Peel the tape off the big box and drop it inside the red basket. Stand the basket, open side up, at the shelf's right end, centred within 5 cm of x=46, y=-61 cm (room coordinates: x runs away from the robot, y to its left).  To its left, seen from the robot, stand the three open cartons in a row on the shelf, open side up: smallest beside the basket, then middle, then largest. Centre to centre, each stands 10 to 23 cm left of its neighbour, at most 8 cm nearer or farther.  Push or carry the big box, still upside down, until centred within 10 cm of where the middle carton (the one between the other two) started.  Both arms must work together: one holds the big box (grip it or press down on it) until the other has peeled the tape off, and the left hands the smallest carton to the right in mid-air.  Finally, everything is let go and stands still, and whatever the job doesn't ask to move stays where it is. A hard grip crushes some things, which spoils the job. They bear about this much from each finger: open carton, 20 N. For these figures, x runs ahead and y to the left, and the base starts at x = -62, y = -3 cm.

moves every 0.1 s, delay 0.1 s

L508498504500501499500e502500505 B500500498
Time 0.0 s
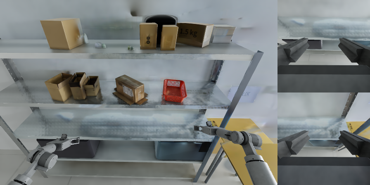C534 R612687417499565576600503499076e616645277 L382701404500565576600500500076e380647263 E500534

R502499501 L527493514500502497500e507500516
R502499501 L555484528499504495500e514498532
R502499500 L580472539499506494500e520495548
R502499501 L598459545500507494500e526490558
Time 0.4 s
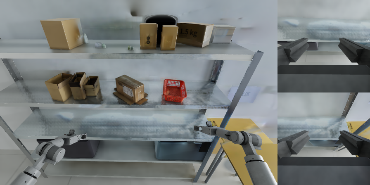C534 R611687417499565576600503499075e616645277 L399697412507566575600494495076e384646272 E500534

R502499501 L607446546501508495500e532483565
L609433543501509497500e536475569
L604423537502508499500e538466570
L593416532503506502500e538459566
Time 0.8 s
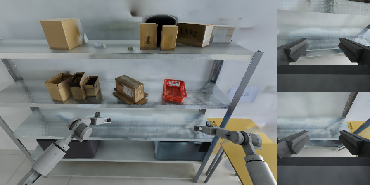C534 R611687417499566576600503499075e616645276 L444673430520565573598488484076e397637298 E500534

L579414525505504504500e537453560
L564414520506502505500e533451551
L549421515506500505500e530453541
L535431511506499505500e525458531
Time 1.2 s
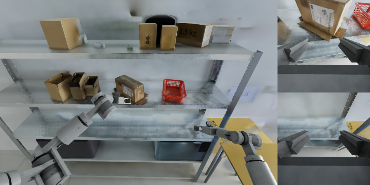C534 R611687417499566576600503499075e616645276 L476639439520561577598494479076e412620321 E500534

L522448507505499504500e517468521
L510469504503499502500e509481512
L502489502e503493504
hold
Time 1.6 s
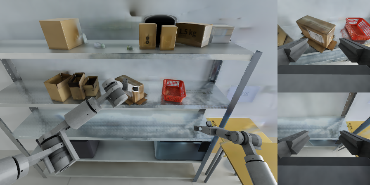C534 R611687417499566576600503499075e616645276 L484619441517557581598500480076e419607330 E500534

L498501501
hold
L498501501
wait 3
R497497503501499499500e501500501
R487488512504494495500e502499504
R472475522509488490500e504498508
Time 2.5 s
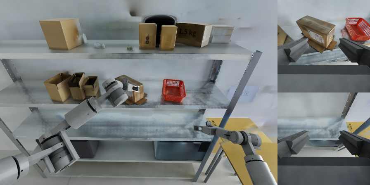C534 R610686418499564576600501501075e616644277 L484619441516557581598500480076e419607330 E500534

R458463530513484486500e506497512
R445455533517480481500e508496516
R433448532520477478500e511495519
R423445525523475476500e513493521
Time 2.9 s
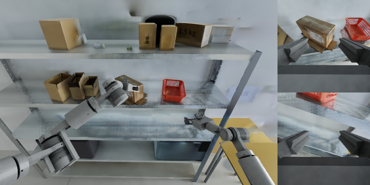C534 R590670431490548587594475524075e619643283 L484619441516557581598500480076e419607330 E500534

R417446516525474474500e514492522
R413451505526473473500e515491524
R413458494527473473500e516489525
R417467483527475474500e517488524
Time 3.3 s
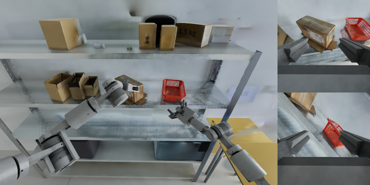C534 R555649435468522592561430538075e625640292 L484619441516557581598500480076e419607330 E500534

R425477473526476475500e517487523
R435486467525478477500e516487520
R447495465522480481500e515488518
R458502466519483482500e513488516
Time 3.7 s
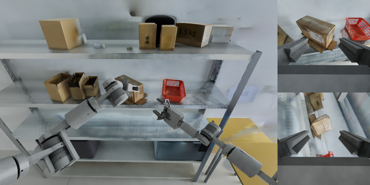C534 R524640424442504581521404520075e631635300 L484619441516557581598500480076e419607330 E500534

R469505471515486487500e511490513
R479505477512490490500e508492509
R490504486507494494500e505495505
R497501495502498498500e503497504
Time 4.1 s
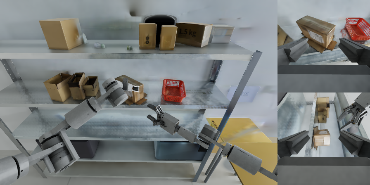C534 R513642413429501570501400502075e635632305 L484619441516557581598500480076e419607330 E500534

hold
hold
hold
hold
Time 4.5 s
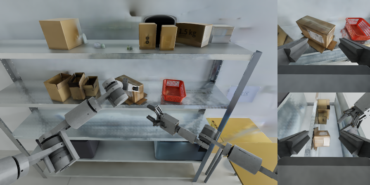C534 R512642412428501569499400500075e636631306 L484619441516557581598500480076e419607330 E500534

B505500500
B509501500
B514501500
B518501499
B519501499
B520502499
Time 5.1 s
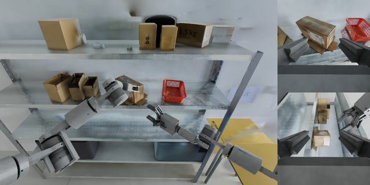C533 R511641412428501569500400500075e635630305 L483618441516557581598500480076e418605330 E500534

B520502499
B520502499
B520502499
B520502500
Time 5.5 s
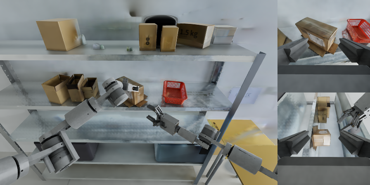C533 R509639411429501570500400500075e632628303 L482616441517557580598500479076e415604330 E500534

B519503499
B519503499
B519503499
B520503499
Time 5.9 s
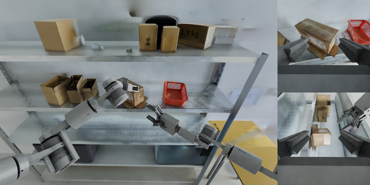C533 R512641409427501569500400500075e636630303 L484618439516557581598500480076e419605327 E500534

B520502499
B520502499
B520502499
B520503499
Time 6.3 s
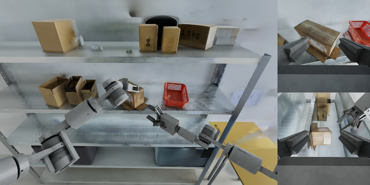C533 R514638414428501569500400500075e637627308 L486615444516557581598500480076e420602332 E500534

B520503499
B520503499
B519503499
B519502499
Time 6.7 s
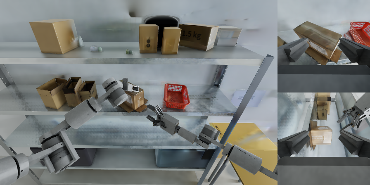C534 R509638408428501570500400500075e632627300 L482615438517557580598500479076e415602327 E500534

B519502499
B520502499
B520503499
B520503499
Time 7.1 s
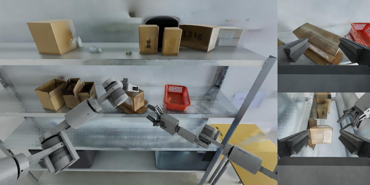C533 R513640411428501569500400500075e636629305 L485617440516557581598500480076e419605329 E500534

B520503499
B520502499
B520502499
B519502499
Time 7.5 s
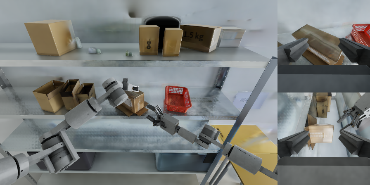C534 R512642409428501569500400500075e636631302 L485619438516557581598500480076e419607327 E500534

B519503499
B519503499
B520503498
B520503499
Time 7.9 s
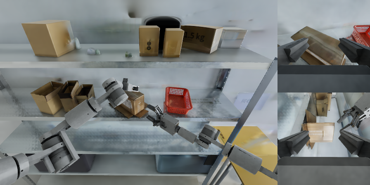C534 R511640413427501569500400500075e635629307 L483618442516557581598500481076e418605330 E500534

B520502499
B520502499
B520502499
B515502499
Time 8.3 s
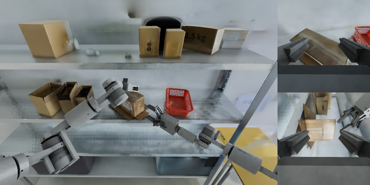C535 R512644408428501569500400500075e636633301 L484621437516557581598500480076e418609325 E500534

B510502499
B505502499
hold
hold
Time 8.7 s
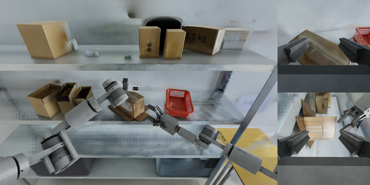C533 R511641408429501570500400500075e633630300 L483618438517557580598500479076e416606328 E500534

hold
R500500500500500500460 L500500500500500500465
R500500500500500500460 L500500500500500500465
R500500500500500500468 L500500500500500500474
R500500500500500500488 L500500500500500500494e495498503
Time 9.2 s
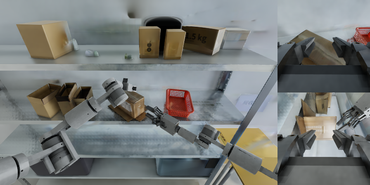C533 R511641408429501570500400500037e633630300 L483618438517557580598500479041e416606328 E500534

L500500500500500500506e495498503
hold
hold
hold
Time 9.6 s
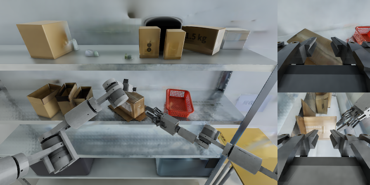C533 R511641408429501570500400500032e633630300 L484620437518558580598500478039e416606328 E500534

L501509500e498504497
L500526499e496513491
L500530498e495515490
L500517499e496508495
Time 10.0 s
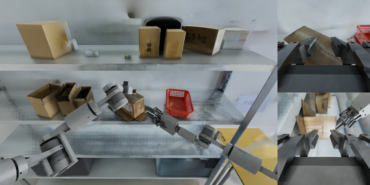C533 R511641408429501570500400500032e633630300 L484625438518557580598500479039e415608327 E500534

L500504499
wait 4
L500501500e499501500
L500503500e499502499
L501504500e499502498
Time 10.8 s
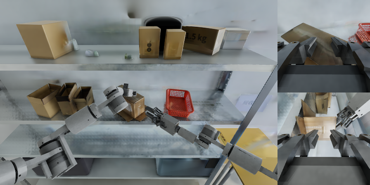C533 R511641408429501570500400500032e633630300 L484627438518557580598500478039e414610325 E500534

L500503500e499502499
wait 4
Le499501500
L500503500e499501499
L500503500e499502499
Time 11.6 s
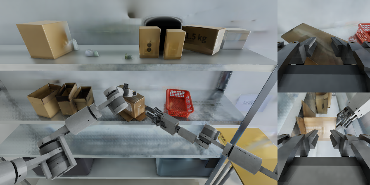C533 R511641408429501570500400500032e633630300 L484627438518556581598500478040e414610325 E500534

L500502499e499502499
L499502499
L499502500
L500502500
L500502499
L499502499
L499502499
L499502499
L499502500
L499502500
L500502499
L500503499
L500502499
L499502499
R494501507e493498507 L499502500
R482502523e477495519 L499502500
R472502532e465492527 L500502499
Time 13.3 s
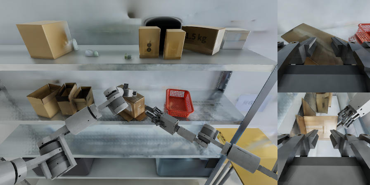C533 R510642412429501571499400500032e631630302 L484627438518556581598500478040e414610325 E500534

R475499526e469492522 L499502499
R487498511e485496510 L499502499
R496498502 L499502499
L499502500
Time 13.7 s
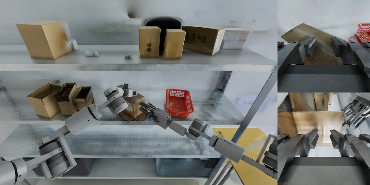C533 R502642420429500570500400500032e622627310 L484627438518556581598500478040e414610325 E500534

L499502500
L500502499
L500502499
L499502499
L499502499
L499502500
L499502500
L499502499
L499502499
L499502500
L499503499
L500502499
R500500500500500500468 L499502500
R500500500500500500468 L499502499
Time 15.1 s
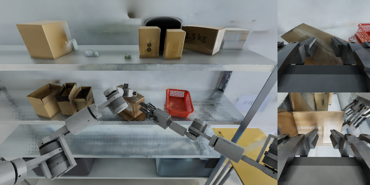C533 R502642420429500570500400500027e622627310 L484627438518556581598500478040e414610325 E500534

R500499500500500500479 L499502499
L500502499
L500502499
L499502499
R503496497 L499502500
R506491494 L499502500
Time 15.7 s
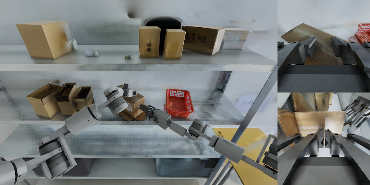C533 R502643420429501570499400501003e622627309 L484627438518556581598500478040e414610325 E500534

R507488493 L500502499
R507488494 L499502499
R507490495 L499502499
R506490495 L499502500
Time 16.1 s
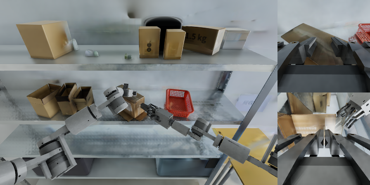C533 R504637417429500570500400500003e627627309 L484627438518556581598500478040e414610325 E500534

R506490494 L499502500
R507489494 L500502499
R508490494 L500502499
R507491494 L499502499
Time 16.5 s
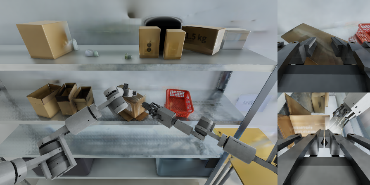C533 R507633414429500570499400500003e631626308 L484627438518556581598500478040e414610325 E500534

R504495497 L499502499
R501498500 L499502500
L499502500
L499502499
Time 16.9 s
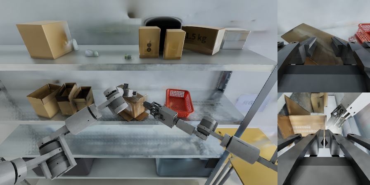C533 R508631413429500570499400500003e633625308 L484627438518556581598500478040e414609325 E500534

L500502499
L499502500
L499502499
L499502499
L500502499
L499502500
L499502500
L499502499
L500502499
L500491498e501497502
L500471494e504490506
L501466492e505489507
L502479496e503494504
L500495500
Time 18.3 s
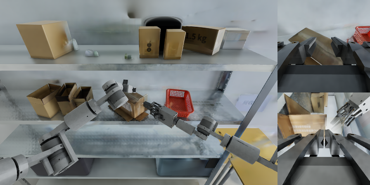C533 R508631413429500570499400500003e633625308 L484619436517557580598500479040e416607327 E500534

L500500501
hold
hold
hold
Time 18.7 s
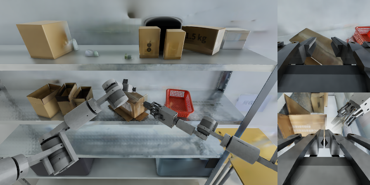C533 R508631413429500570499400500003e633626307 L483619436517557580598500479040e416607327 E500534

hold
R501499501498501502498e498502498
R502498505492505507498e491508493
R507497511484511513498e482515486
R515497515479516517498e475519480
R528501517477520520498e472521475
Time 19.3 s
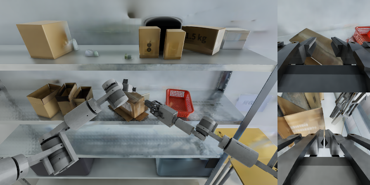C533 R511630417437503578515402516003e628629304 L483619436517557580598500479040e416607327 E500534

R539507516476522522498e472520472
R546512513478522520498e474517473
R543514509482518517498e479513478
R528511504489512511498e487507486
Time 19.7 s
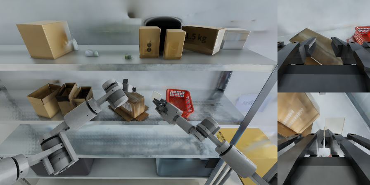C533 R527633423461515591551422535003e617637294 L483619436517557580598500479040e416607327 E500534

R511505501495505504498e494503494
R502501500
hold
hold
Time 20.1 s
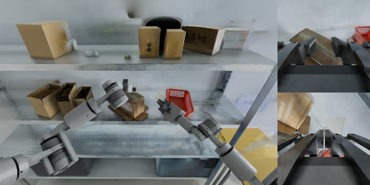C533 R532635424466519592559428536003e614638291 L483619436517557580598500479040e416607327 E500534

hold
R506497508499503502498e495499503
R523492528495511507498e482495512
R543487548489521515498e465489524
R555487554484529522498e451481533
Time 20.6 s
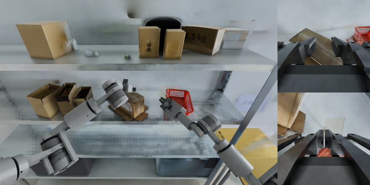C533 R540634431476523594569435533003e609637295 L484619436517557580598500479040e416607327 E500534

R557494545481534527498e443473536
R548504528478535530498e441467535
R531512508477532529498e443463530
R512516491479527526498e451464523
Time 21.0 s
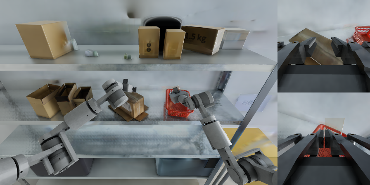C533 R563634447508547588597477504003e587626308 L483619436517557580598500479040e416607327 E500534

R499515483483521520498e463470515
R495509487489512512498e477481508
R496503495496504504498e491492503
hold
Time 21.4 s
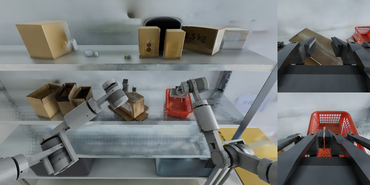C533 R563639442515567573598500481003e573615315 L483619436517557580598500479040e416607327 E500534

hold
hold
hold
R500499500500500500540
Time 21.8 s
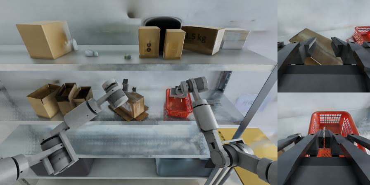C533 R563639442515567573598500480003e573615315 L483619436517557580598500479040e416607327 E500534

R500499500500500500540
R500500500500500500540
R500500500500500500522
R500499500500500500509
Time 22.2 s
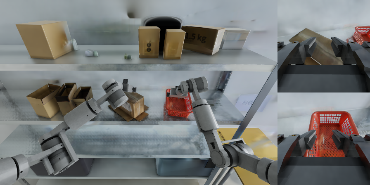C533 R563639442515567573598500480046e573615315 L483619436517557580598500479040e416607327 E500534

hold
hold
hold
R497501501500500499500e496497501
R490504505498501495500e487487505
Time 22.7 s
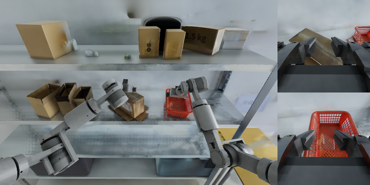C533 R563639442515567573598499480051e572614315 L483619436517557580598500479040e416607327 E500534

R480505508497501490500e477475510
R472498510498499487500e472468511
R472494508498498487500e474469508
R480493505499498491500e482478505
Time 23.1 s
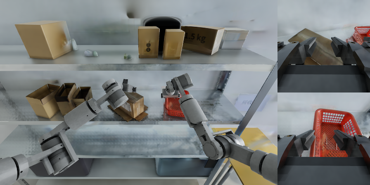C533 R555641445525567570597484480051e565606318 L483619436517557580598500479040e416607327 E500534

R491495502500499497500e493492501
R498498500
hold
hold
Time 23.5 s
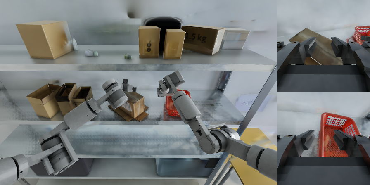C533 R551639446528566570596479481051e561601320 L483619436517557580598500479040e416607327 E500534

hold
R502512504e503503500
R505534509e508506501
R506540508500499499500e510507501
R504521504e506505500
R502504501
